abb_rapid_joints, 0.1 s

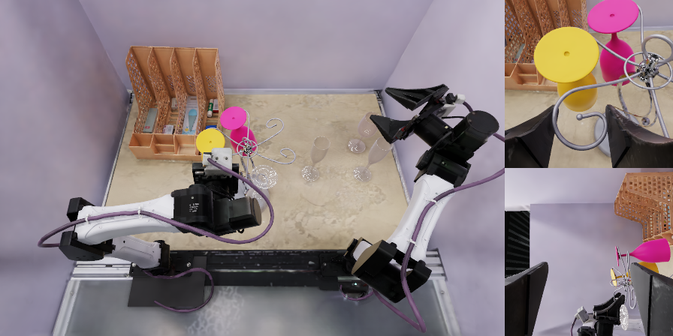R joints -37 63 67 -3 -70 93, 299 -308 437, 84 55 0, -1 2 -100, 88. L joints -84 75 82 -78 -81 -67, 186 102 332, 99 5 -15, 4 -100 -8, 49. Camera -161 11 951, 49 0 -87, 0 -100 0
T_ROB_R: MoveAbsJ [-36.7,63.0,67.0,-2.6,-69.6,92.7], vmax, fine, tool0;
T_ROB_R: g_MoveTo 87.9;
T_ROB_L: MoveAbsJ [-83.9,75.5,81.7,-77.6,-80.7,-66.7], vmax, fine, tool0;
T_ROB_L: g_MoveTo 49.0;

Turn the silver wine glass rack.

T_ROB_R: g_MoveTo 88.3;
T_ROB_L: MoveAbsJ [-83.8,75.5,81.8,-77.3,-80.4,-66.5], vmax, fine, tool0;
T_ROB_L: g_MoveTo 6.4;
